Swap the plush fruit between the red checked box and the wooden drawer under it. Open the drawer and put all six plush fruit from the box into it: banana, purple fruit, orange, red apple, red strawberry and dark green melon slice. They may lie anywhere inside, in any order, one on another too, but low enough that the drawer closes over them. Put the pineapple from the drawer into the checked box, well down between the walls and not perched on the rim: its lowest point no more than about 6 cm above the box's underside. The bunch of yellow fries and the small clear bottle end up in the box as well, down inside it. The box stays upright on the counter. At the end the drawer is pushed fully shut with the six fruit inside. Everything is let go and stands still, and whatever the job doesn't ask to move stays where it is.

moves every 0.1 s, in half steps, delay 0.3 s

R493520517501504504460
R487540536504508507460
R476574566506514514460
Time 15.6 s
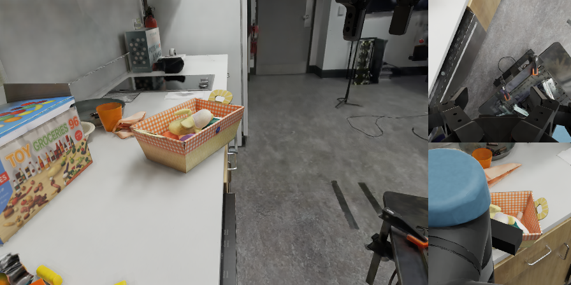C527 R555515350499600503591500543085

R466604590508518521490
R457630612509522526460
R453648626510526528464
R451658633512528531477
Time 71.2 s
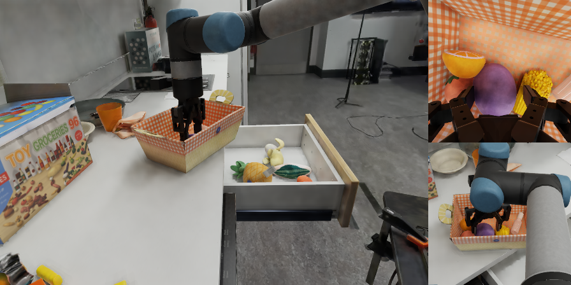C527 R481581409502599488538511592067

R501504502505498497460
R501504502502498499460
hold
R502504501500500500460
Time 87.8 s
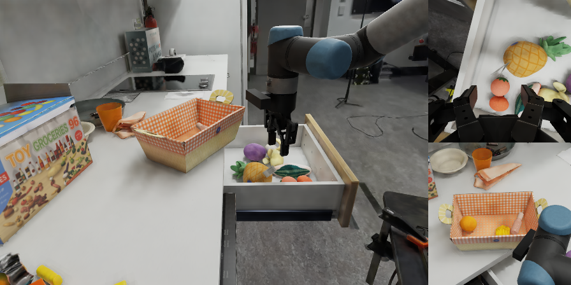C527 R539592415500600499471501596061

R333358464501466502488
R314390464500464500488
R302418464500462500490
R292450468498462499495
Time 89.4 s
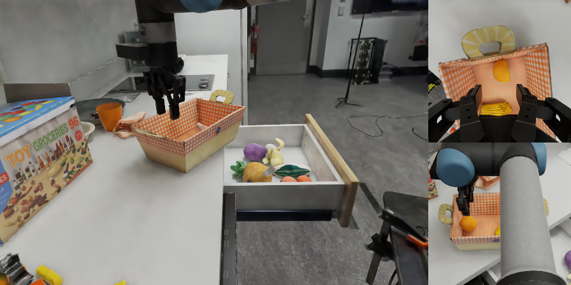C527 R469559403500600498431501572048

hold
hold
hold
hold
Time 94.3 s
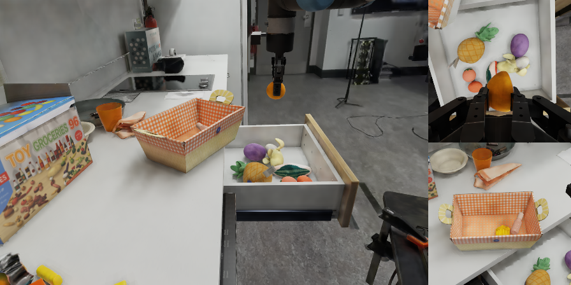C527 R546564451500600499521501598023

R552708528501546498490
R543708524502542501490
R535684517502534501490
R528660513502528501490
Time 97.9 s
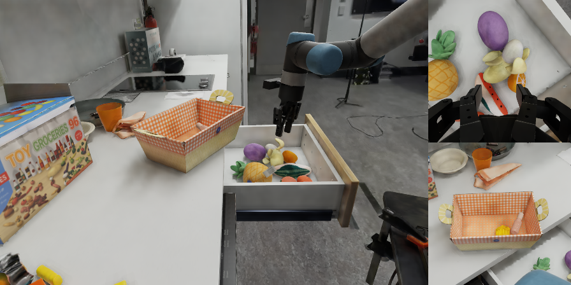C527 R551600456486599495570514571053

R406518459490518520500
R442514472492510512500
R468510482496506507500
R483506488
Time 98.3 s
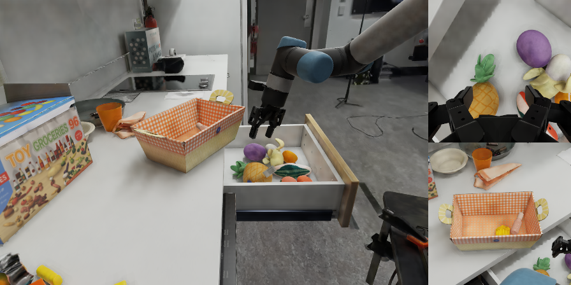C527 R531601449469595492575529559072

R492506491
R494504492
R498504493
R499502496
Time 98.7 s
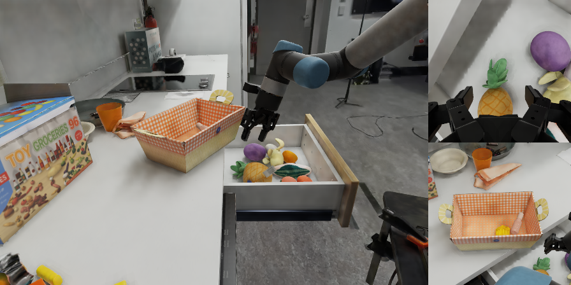C527 R526602447465593491576533556072

hold
hold
hold
hold
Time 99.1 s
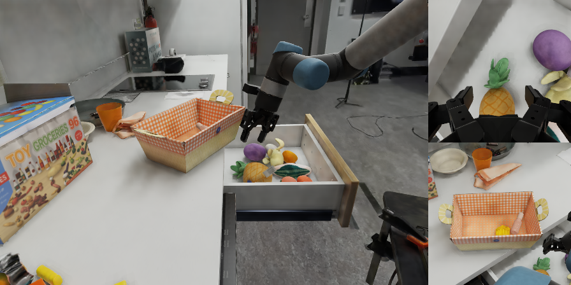C527 R525602446465593491576534555072

R490524499499498498500
R478550497497496497500
R464584493495496496500
R454608492495494496500
R456608493497496497500
R459602492
R466588494
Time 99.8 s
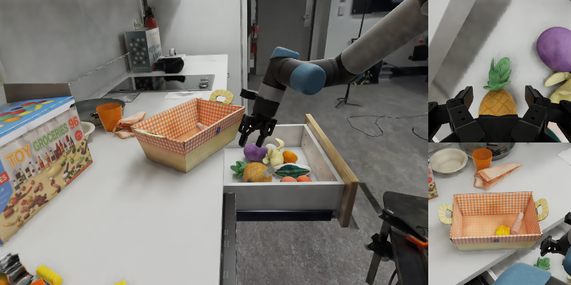C527 R523608445466593489576534556072

R471574493
R480552498
R485534500
R491520501500500500460
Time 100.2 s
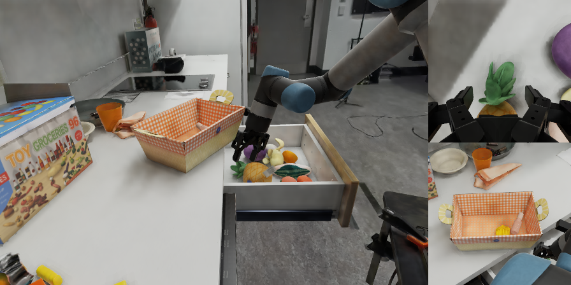C527 R519619444467593487575534556072

R495512503500500500460
R497506503500500500460
R496502505
R496500505502500501460
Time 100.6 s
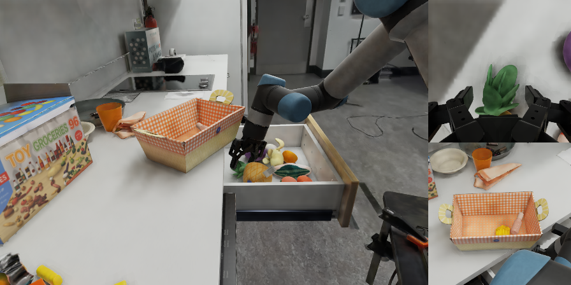C527 R516625443467593487575534556072

R496498505502500501460
R499498504502500501464
R499498504500500500465
R499500502500500500466
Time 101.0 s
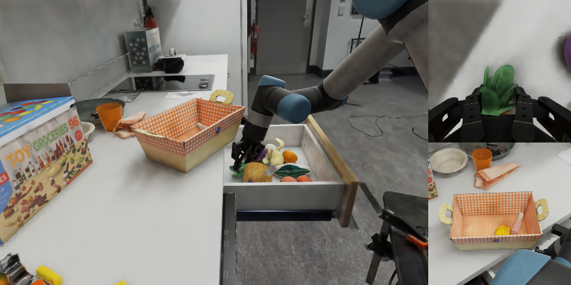C527 R516626443467593487575535556036

R500500500500500500466
hold
hold
hold
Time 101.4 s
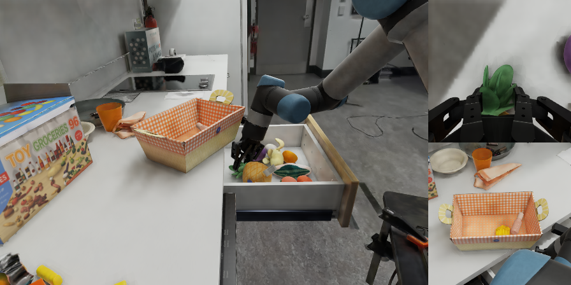C527 R516626444467593487575534557034

R518478497
R534456498
R555424498
R571398499
R572366497504500495490
R570342498506500494490
R559316497510500488490
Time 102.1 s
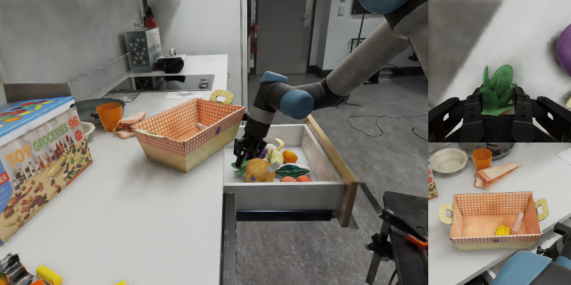C527 R519622444467593487575534557034

R551298497511500485490
R536284498513500483490
R525274499514500481490
R513280500514500481490
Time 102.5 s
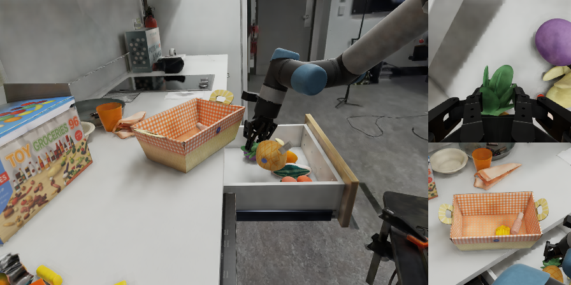C527 R527604443469595489576531557034

R504286499514500481490
R500320500513500483490
R498350499512500487490
R498396499509500490490
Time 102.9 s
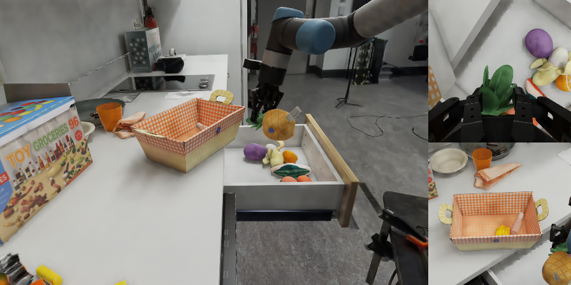C527 R530579444476597494578523559034

R498432499506500495490
R500460500
R500476500
R500484500
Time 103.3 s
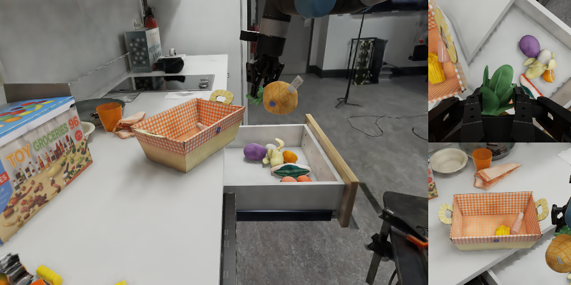C527 R530561444482598498579515559034

R501488498
R501492498
R501494498
hold
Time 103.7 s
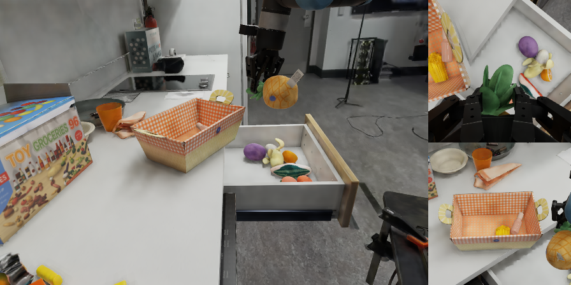C527 R530558444483599499579514560034

hold
hold
hold
hold
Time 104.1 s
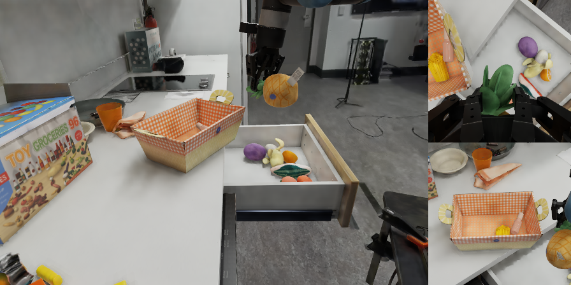C527 R530557443483599499579514560034

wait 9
R480486496502510501490
R459470490504518501490
R419452477509538505490
R382440468513554506490
R347450460516570509490
R322466452520582510490
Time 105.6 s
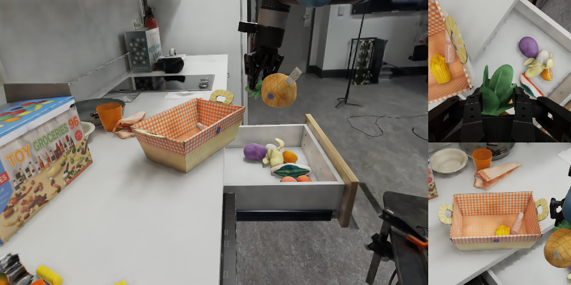C527 R529557443483599500580514558034

R307490447522590511490
R298510442523594513490
R319544449519584512490
R343574454517572512490
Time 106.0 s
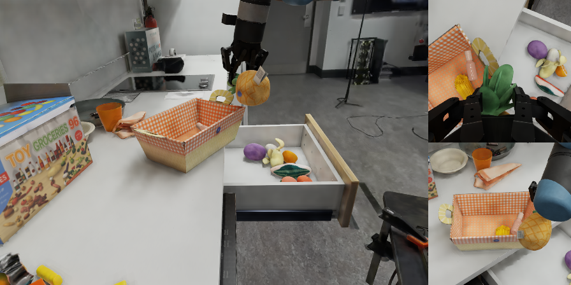C527 R514552439482598509591513539034

R390596469512550508490
R431612481509530505490
R461606490505516504490
R480600496504508501490
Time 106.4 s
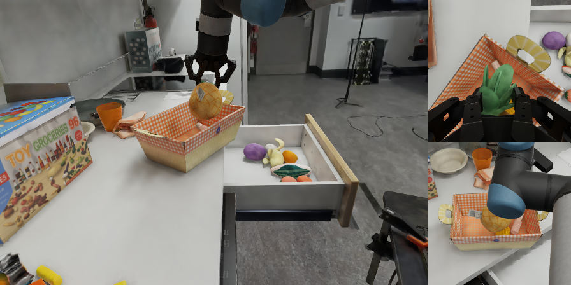C527 R492555432484596523599515505034

R492588498
R496578499
R500556500500502500535
R500538500500500500535
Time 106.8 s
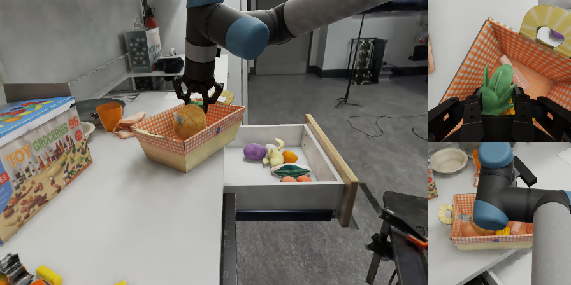C527 R483569430485595529598518493034

R500522500500500500535
R500512500500500500535
R500506500500500500532
R500504500500500500518
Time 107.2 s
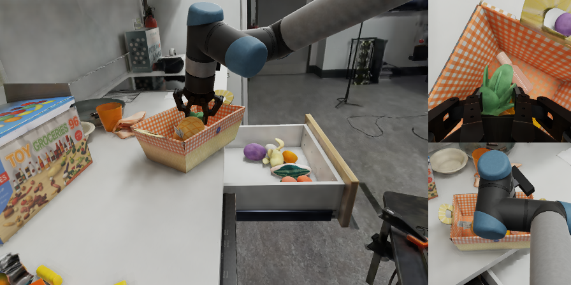C527 R483576430485594529598518492035

hold
hold
hold
hold
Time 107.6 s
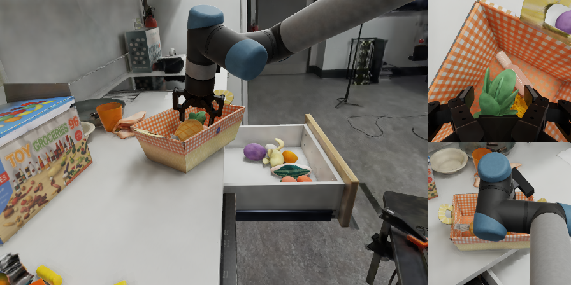C527 R483577430485594529598518492069

hold
R504472495
R505446489
R514412481
R522382477
R560382483
R597390492
R642418500
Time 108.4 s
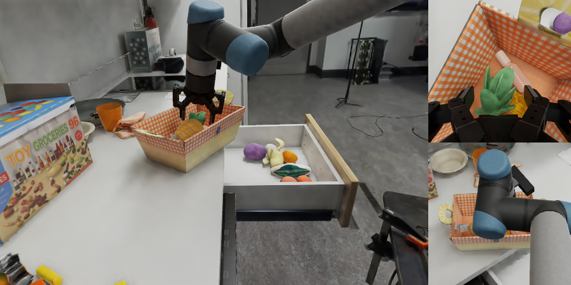C527 R484573429486595529598517492069

R676444506501500502500
R697480500502500507460
R705508492503500509460
R706536477506500514460
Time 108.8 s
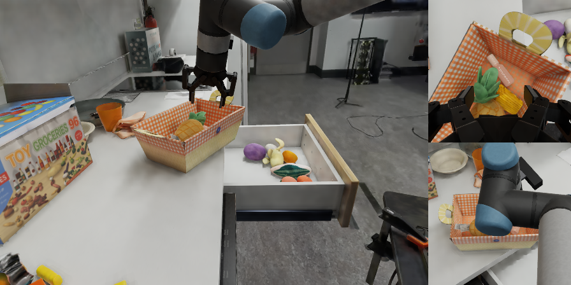C527 R494561428486595529598517492069

R702554468507500517490
R701566459507498519460
R700574455509498519460
R698576454509498519468
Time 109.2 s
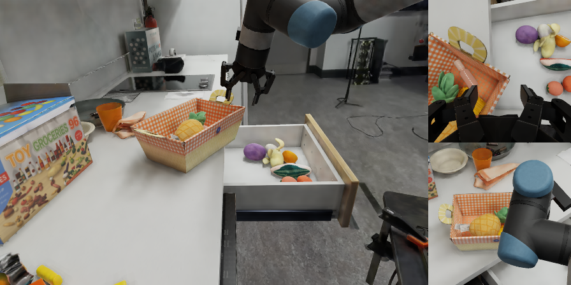C527 R515561427483594530598520492059

R697578451509498519471
R695578451508500521478
R695580451508500521489
R695580451508500521500
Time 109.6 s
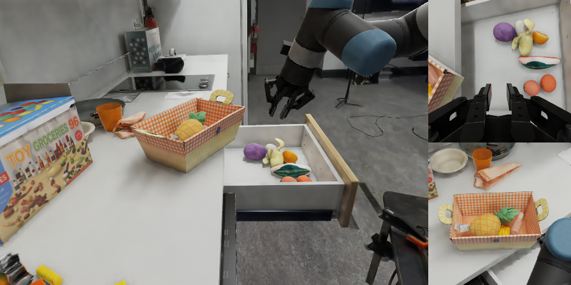C527 R539570423476592532596527493023

R694580453511500520500
R690582454511500520500
R687586455511500520500
R652606461509500517499
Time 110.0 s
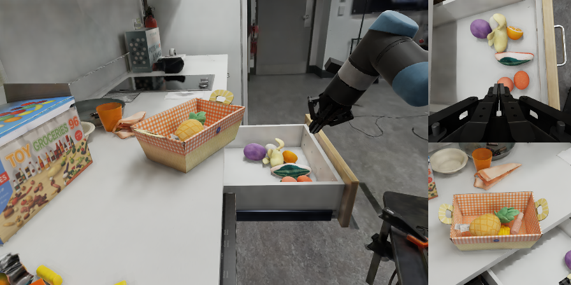C527 R566581417467588534593537494001

R618624469508500515499
R569636479505500510499
R531642488505500506499
R494614494
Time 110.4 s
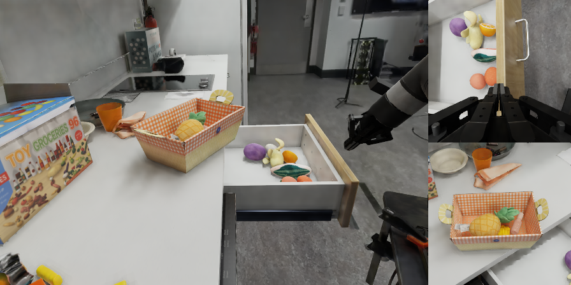C527 R588592411460584537590544496001

R468586496
R467552498
R473530498
R484514499
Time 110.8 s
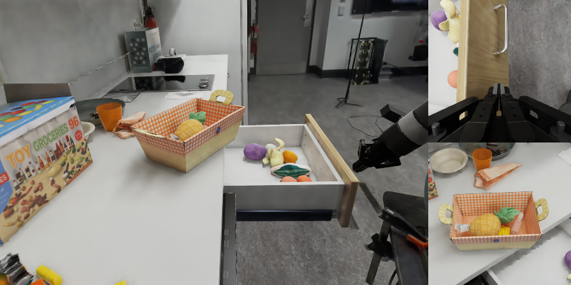C527 R594607410458582538588547497001

R492506500
R496502501
hold
hold
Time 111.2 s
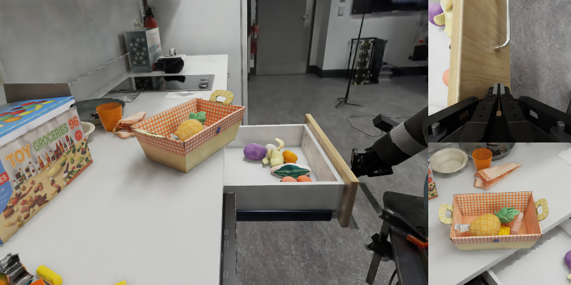C527 R590613410458582539588547497001

hold
hold
hold
R493500502
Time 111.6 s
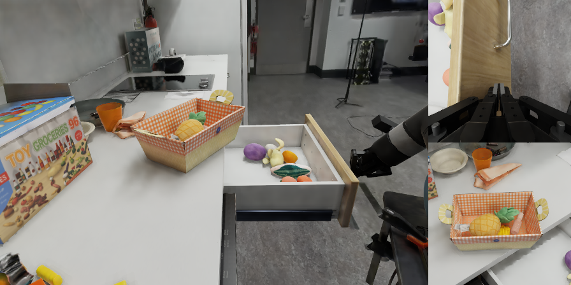C527 R590614409458582539588547497001

R485500502
R474500503
R468500503
R451500502500500506499
R436498503499500510499
R409498504499498518499
R384498504499498525499
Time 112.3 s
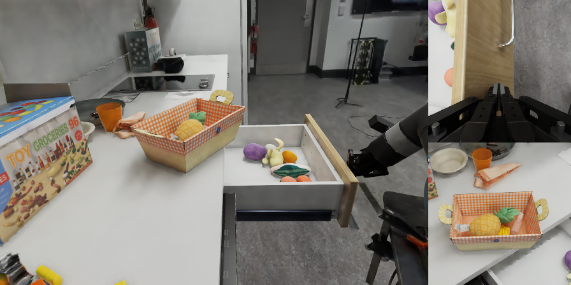C527 R588614409458582539588547497001

R356498504499498531499
R333498505499498537499
R319496505500498540499
R308496504502498542499
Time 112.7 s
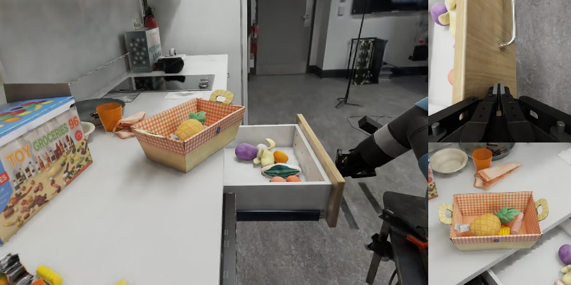C527 R578614410453579538585552497001

R305496503502500542499
R303496502502500540499
R307496502502500540499
R311496501503500539499
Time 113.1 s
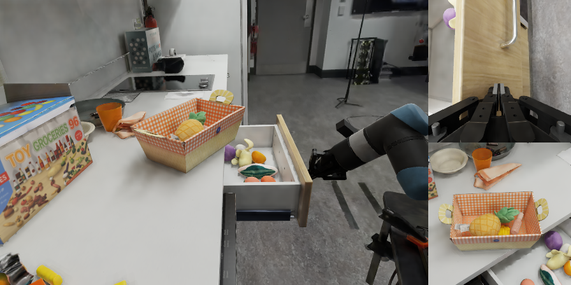C527 R557613411441571538576565497001

R329498500503500532499
R343498500503500526499
R360498499501500517499
R370500500501500511499
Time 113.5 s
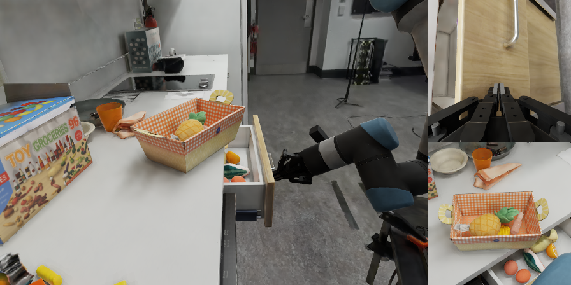C527 R537613412432562539566575497001

R389500500
R404500500
R434500498
R456500499
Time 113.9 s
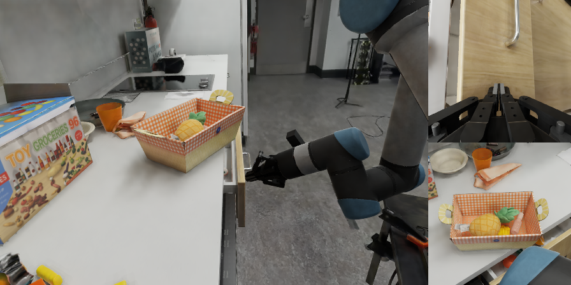C527 R517613412426554540558581498001

R475502499
R488502498
R494502500
hold
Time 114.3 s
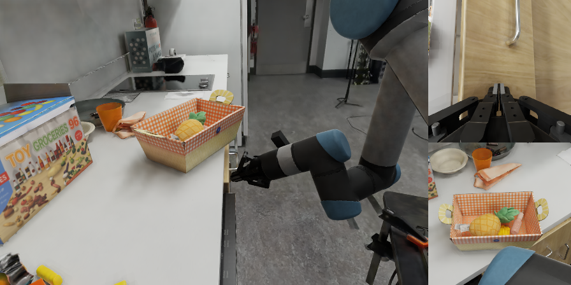C527 R508613412425553540557582498001

hold
hold
R498502499
R496502499
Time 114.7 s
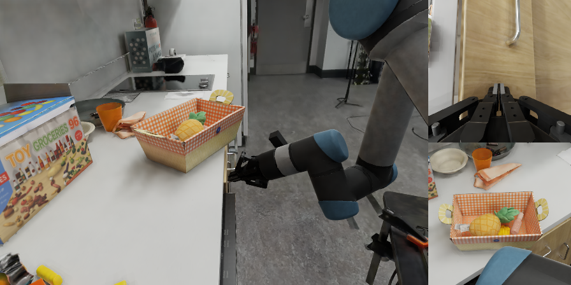C527 R507613412425553540557582498001

R496500501
R496500501
R496500501
R494500500
R494500500
R494500500
R494498500
